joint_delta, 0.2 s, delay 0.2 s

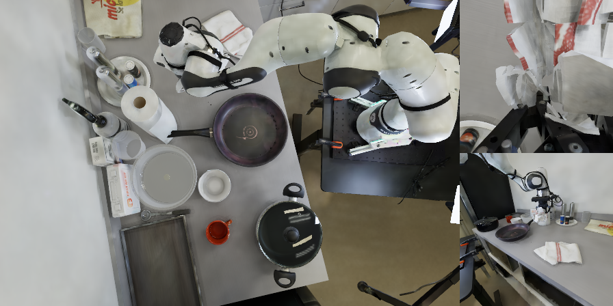R joints -8 50 0 -74 -1 125 -38, 743 -95 145, 0 0 -100, -52 86 0, 42. Camera 554 298 1185, 1 -13 -99, -100 -8 0

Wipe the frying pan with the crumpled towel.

R502485498484498497507460
